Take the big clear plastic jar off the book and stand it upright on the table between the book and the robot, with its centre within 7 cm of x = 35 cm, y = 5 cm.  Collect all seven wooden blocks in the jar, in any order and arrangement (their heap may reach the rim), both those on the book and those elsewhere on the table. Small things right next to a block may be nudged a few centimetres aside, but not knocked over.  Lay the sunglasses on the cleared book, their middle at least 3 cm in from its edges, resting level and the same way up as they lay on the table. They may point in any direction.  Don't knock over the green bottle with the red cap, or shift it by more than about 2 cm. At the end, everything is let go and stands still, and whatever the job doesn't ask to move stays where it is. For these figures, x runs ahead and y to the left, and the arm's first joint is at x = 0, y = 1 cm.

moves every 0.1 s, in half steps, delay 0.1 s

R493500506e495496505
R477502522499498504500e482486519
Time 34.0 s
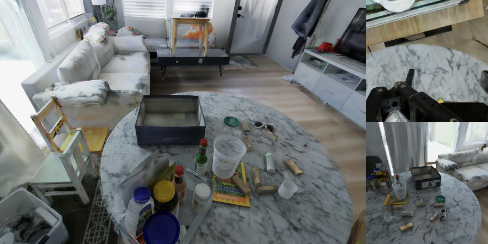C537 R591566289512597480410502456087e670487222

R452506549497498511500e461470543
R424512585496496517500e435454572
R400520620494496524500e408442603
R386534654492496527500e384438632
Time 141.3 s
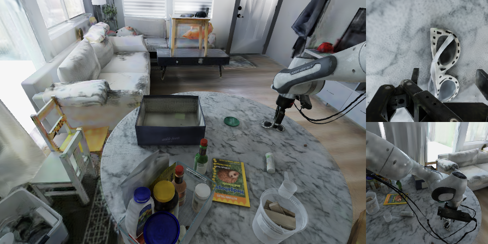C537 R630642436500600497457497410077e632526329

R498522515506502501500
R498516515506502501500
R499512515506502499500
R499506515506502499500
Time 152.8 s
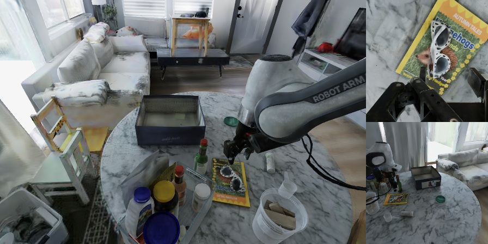C537 R554618352500600500407500463060e617484278

done
